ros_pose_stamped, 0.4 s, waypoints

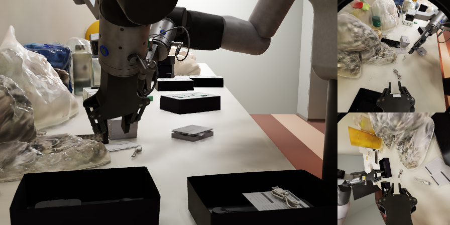R 433 -46 122, 36 72 -60, -16 -58 -80, 16. L 476 118 99, 4 -66 -75, -95 -27 18, 27. Camera 497 713 228, -17 -97 -18, -99 17 0
right_pose: {position: {x: 0.4327, y: -0.0460, z: 0.1216}, orientation: {x: -0.881, y: 0.154, z: -0.126, w: 0.430}}
right_gripper: {position: 0.0157}
left_pose: {position: {x: 0.4762, y: 0.1184, z: 0.0987}, orientation: {x: 0.766, y: -0.539, z: 0.222, w: 0.273}}
left_gripper: {position: 0.0269}

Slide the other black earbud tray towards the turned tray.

right_pose: {position: {x: 0.3894, y: -0.1651, z: 0.1240}, orientation: {x: -0.893, y: 0.012, z: -0.234, w: 0.385}}
right_gripper: {position: 0.0241}
left_pose: {position: {x: 0.4422, y: -0.0039, z: 0.0945}, orientation: {x: 0.687, y: -0.664, z: 0.196, w: 0.221}}
left_gripper: {position: 0.0350}
